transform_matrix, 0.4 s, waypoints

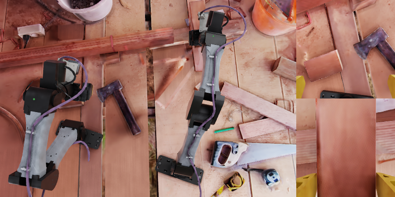R 570 -137 106, 48 17 -86, 39 -92 3, 63. L 168 255 217, 40 5 -91, 14 -99 0, 93. Camera 32 -79 1097, 20 7 -98, 32 -95 0
right matrix: 0.784 0.391 0.482 0.570 0.352 -0.920 0.173 -0.137 0.511 0.034 -0.859 0.106; gripper: 0.063
left matrix: 0.904 0.139 0.405 0.168 0.128 -0.990 0.054 0.255 0.409 0.003 -0.913 0.217; gripper: 0.093

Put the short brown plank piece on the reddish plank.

right matrix: 0.826 0.393 0.405 0.564 0.360 -0.919 0.158 -0.139 0.434 0.015 -0.901 0.063; gripper: 0.021
left matrix: 0.904 0.139 0.405 0.167 0.128 -0.990 0.054 0.255 0.409 0.003 -0.913 0.217
